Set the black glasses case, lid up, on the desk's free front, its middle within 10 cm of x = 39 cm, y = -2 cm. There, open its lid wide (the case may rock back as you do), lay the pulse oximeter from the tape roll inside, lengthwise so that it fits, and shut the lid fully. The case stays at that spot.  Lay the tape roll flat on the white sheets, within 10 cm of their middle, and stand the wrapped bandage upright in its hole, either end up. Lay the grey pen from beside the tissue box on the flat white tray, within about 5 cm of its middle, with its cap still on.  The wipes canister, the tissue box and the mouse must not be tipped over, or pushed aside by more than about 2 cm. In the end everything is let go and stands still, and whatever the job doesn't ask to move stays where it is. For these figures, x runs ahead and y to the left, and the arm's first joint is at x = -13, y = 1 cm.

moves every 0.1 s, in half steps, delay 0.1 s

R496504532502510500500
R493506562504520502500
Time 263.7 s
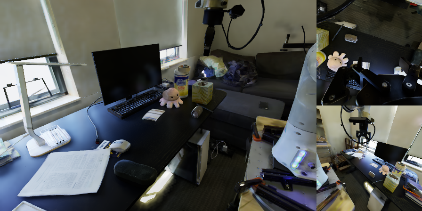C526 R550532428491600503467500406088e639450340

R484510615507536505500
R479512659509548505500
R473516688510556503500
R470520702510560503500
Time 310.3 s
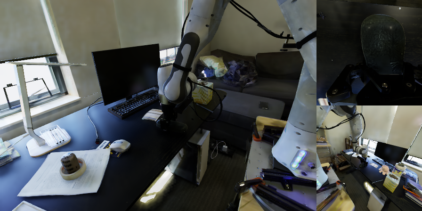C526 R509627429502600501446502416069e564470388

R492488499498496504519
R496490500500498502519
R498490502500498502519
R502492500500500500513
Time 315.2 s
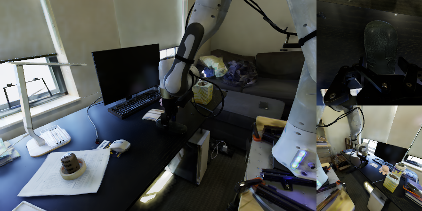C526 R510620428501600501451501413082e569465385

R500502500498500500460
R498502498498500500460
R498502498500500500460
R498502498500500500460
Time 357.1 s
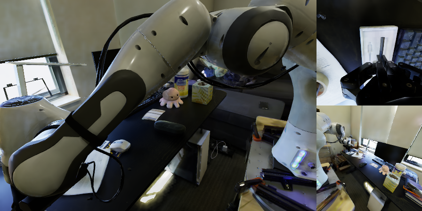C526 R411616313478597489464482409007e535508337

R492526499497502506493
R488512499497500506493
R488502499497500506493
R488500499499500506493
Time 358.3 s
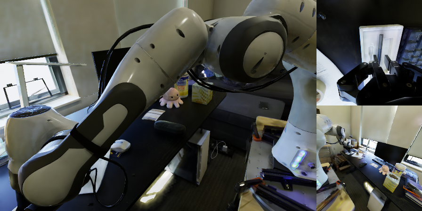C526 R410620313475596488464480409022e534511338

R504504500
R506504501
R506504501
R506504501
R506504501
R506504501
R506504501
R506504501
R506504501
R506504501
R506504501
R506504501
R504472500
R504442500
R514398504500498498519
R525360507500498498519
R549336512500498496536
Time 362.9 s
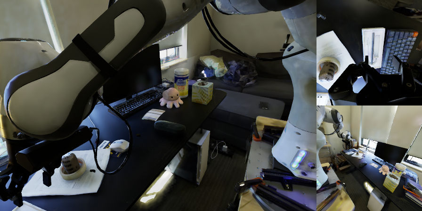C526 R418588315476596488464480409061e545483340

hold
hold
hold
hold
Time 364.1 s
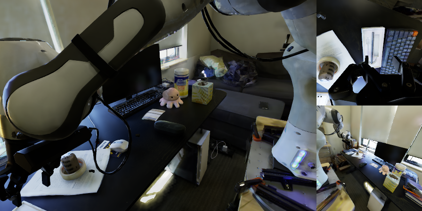C526 R418588315476596488464479409061e544484340

hold
hold
hold
hold
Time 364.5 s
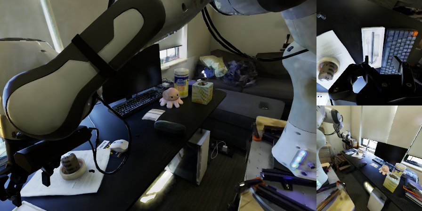C526 R418588315476596488464479409061e544484340

done
